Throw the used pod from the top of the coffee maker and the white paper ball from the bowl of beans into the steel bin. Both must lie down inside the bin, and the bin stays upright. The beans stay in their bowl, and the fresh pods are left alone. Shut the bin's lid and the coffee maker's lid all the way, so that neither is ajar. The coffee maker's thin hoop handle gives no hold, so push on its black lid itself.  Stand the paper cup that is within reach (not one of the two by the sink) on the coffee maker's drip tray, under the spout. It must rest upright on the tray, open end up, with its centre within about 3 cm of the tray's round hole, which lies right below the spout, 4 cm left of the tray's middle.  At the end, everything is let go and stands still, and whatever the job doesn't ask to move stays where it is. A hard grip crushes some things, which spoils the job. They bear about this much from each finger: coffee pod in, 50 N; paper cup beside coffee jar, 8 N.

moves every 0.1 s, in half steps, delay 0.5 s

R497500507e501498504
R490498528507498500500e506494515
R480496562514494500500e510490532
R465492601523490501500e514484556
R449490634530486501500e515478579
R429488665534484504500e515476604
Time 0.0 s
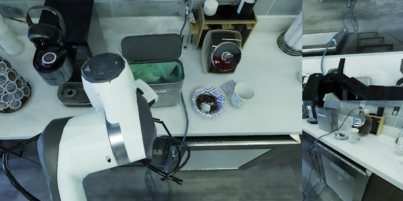C563 R486662301505600498400506507088e516602188

R408486684539482505500e510478621
R384488695542480508500e500482635
R361490697544476508500e486488643
R342492690546474510500e473496645
R325494677546472510500e460506644
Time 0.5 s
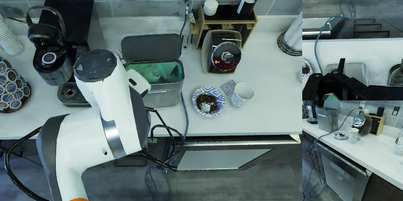C563 R481661314504599511400504502088e517601193

R315498658546472510500e450514636
R312500636543470510500e442522624
R314502610540470512500e437526611
R327502587536472510500e437530596
R349502567530476509500e442530578
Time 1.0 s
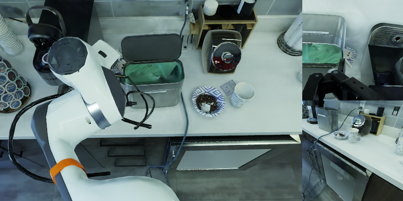C563 R458660347495592540401500486088e516598214

R378500549524480508500e448526559
R416496536518486505500e462520540
R453492527511494502500e476514526
R480488521508498502500
R495486518
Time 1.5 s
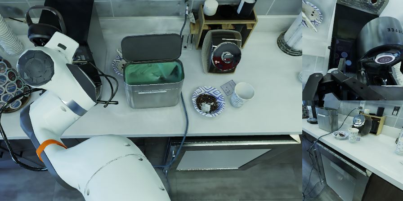C563 R424661366478577559406499466088e507601233

R497488514
R499492513
R498494511
R500496510
R497498507
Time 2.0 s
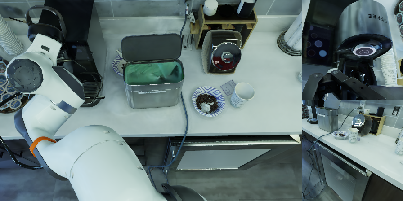C563 R411662370471572563409500459088e502604239

R498500504
hold
hold
hold
hold
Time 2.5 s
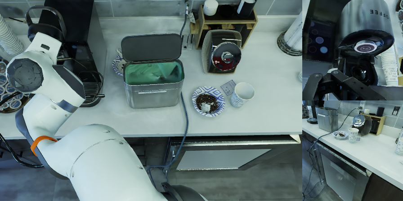C563 R411661371471571565409500459088e502604239

hold
R497510509499500498486
R491520523499500498486
R485536539499500498488
R481546550
R481544550
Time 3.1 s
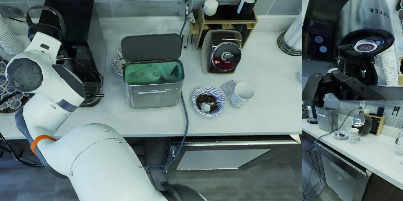C563 R410661372471571565409500459088e501605240

R480540545
R483532538
R488524532
R491516526
R493512522
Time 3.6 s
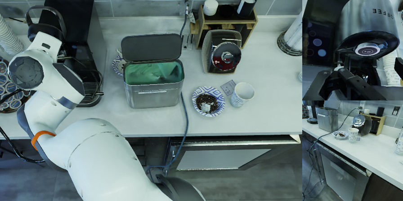C563 R409666376472571564408500460074e499606244

R495510518
R495512518
R497514517
R497514517
R497510514
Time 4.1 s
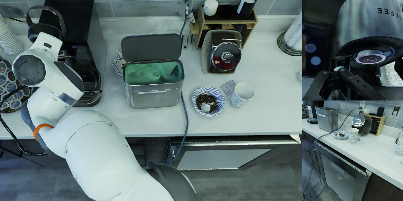C563 R406672381472571564408500460074e495610250

R501504512
R501500509
R502498506
R503498505
R503500505
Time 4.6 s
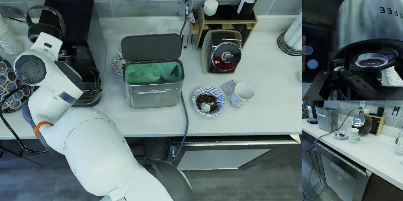C563 R405675384472571564409500460074e494612252

R504500502
hold
hold
hold
hold
R499500498500498500460
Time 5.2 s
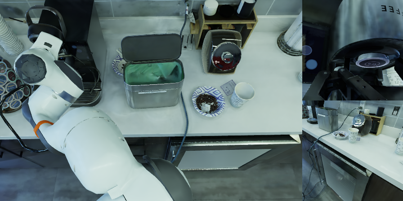C563 R405675385472571564408500460074e493613253

R499500498500498500460
R499500498500498500460
R500500500500500500460
R499502498500500500460
R499502498500500500460
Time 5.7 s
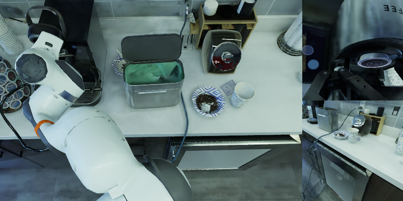C563 R405675385472571565408500460073e493613253

R499502498500500500460
R500502500500500500460
hold
hold
hold
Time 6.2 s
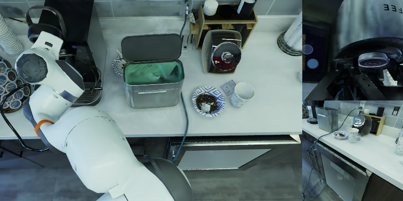C563 R405675385472571565409500459051e493613253

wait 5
R502498499
R502492499
R501480497
R502468496
R505448489
R510432483
R525426469496502501490
R539424459492504498490
R563434450489506498490
R581444445488508496490
R590458444486508497490
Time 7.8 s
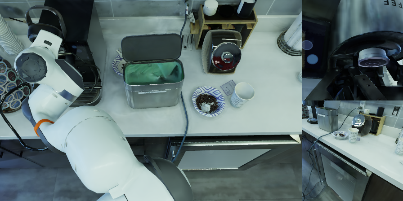C563 R405672385471570565409501459051e494612252

R598468441485508496490
R601474438483508497490
R603476437482508495490
R605480441482508495490
R607482444483508497490
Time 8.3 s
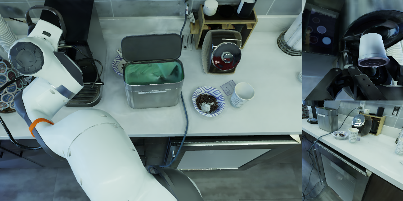C563 R411660382473571565408500461051e498608247

R600486448483508497490
R602502462483508497490
R602514472483510497490
R596522481484508499490
R593530487484508499490
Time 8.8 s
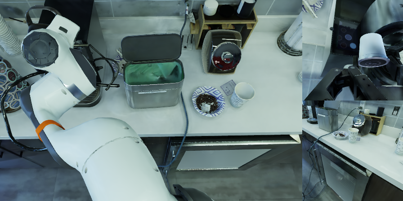C563 R428656377478576561406500467051e505603239

R592534493484508499490
R590534494484508499490
R590534497484508499490
R588534498484508499490
R587534499484508499490
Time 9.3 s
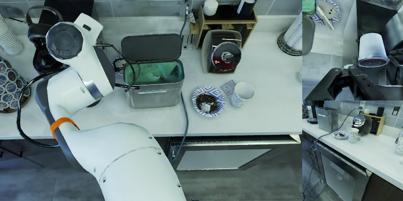C563 R445657376483581557404499472051e510601234

R584536503484508499490
R584538506486510500490
R581538508486508500490
R582540510486508500490
R582540510483508500490
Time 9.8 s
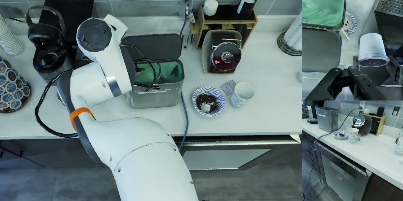C563 R462664379488585551402500478051e512601235

R580536511483508500490
R574534513486508500490
R561528514488508501490
R545522513489506502490
R533520509491504501490
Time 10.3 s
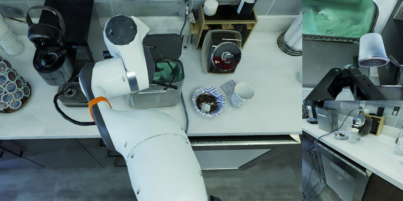C563 R479672382493588546401501484051e513602237

R523518506491502501490
R517516503492502503490
R514514503492502503490
R510506500495502503490
R506504501
